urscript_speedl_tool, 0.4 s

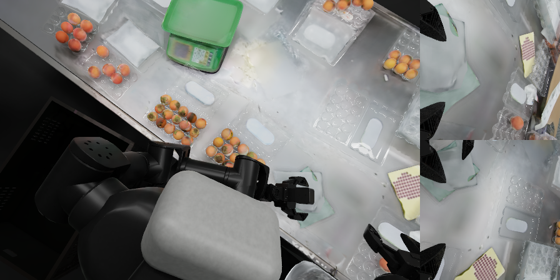R 509 765 -113, 14 82 56, 96 1 -27, 92. L 362 938 -42, 80 59 -13, -12 -6 -99, 92. Camera 1002, 0 98 19, 100 0 0

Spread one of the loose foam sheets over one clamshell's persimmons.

speedl(in_tool([0.000, 0.000, 0.000, 0.00, 0.00, 0.00]), a=5) # right
rq_move(0) # right
speedl(in_tool([-0.037, 0.057, 0.015, 0.01, -0.09, 0.14]), a=5) # left
rq_move(0) # left
